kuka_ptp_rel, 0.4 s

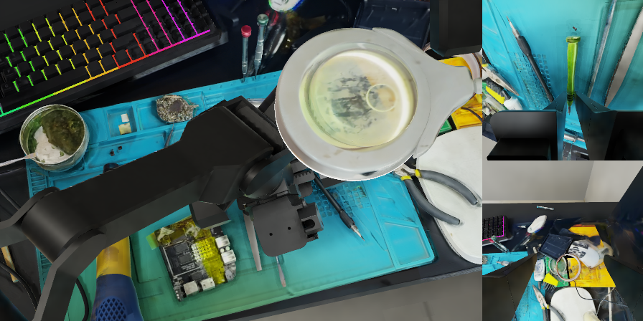R joints -1 68 65 -37 1 1, 351 -318 247, 75 -3 -66, -4 -100 0, 86. L joints -55 123 91 -34 -2 122, 288 -96 32, 25 -30 -92, -2 95 -31, 8. Camera -50 25 792, 44 -9 -89, -20 -98 1

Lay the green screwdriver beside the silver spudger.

L: PTP_REL {A1 -0.12, A2 0.66, A3 -0.80, A4 1.36, A5 -0.51, A6 0.19}
L: GRIP(2.6)
